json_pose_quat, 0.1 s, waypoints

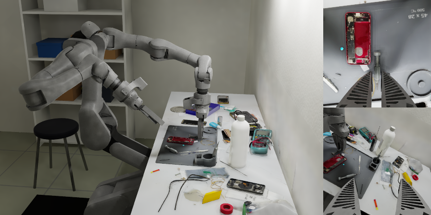R 361 -272 205, 74 0 -67, 31 -89 33, 119. L 553 8 21, 0 -1 -100, 16 99 0, 24. Camera 524 -1771 824, -9 93 -34, 100 10 0
{"right": {"position": [0.361, -0.272, 0.205], "rotation": [0.092, 0.889, 0.213, 0.394], "gripper": 0.119}, "left": {"position": [0.553, 0.008, 0.021], "rotation": [0.002, 0.079, 0.997, -0.003], "gripper": 0.024}}

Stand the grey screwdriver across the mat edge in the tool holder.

{"left": {"position": [0.554, 0.009, 0.021], "rotation": [0.001, 0.085, 0.996, 0.003], "gripper": 0.027}}
